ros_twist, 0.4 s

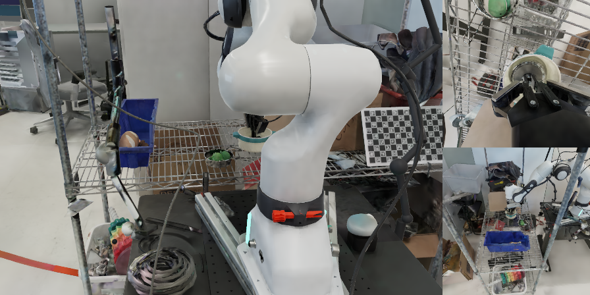R 719 -51 33, 0 -2 -100, 93 37 -1, 17. Camera -600 164 568, 92 -6 -40, -7 -100 0

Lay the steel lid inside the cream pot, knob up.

twist: {linear: {x: -0.004, y: 0.000, z: -0.013}, angular: {x: 0.00, y: 0.00, z: 0.00}}
gripper: {position: 0.000}
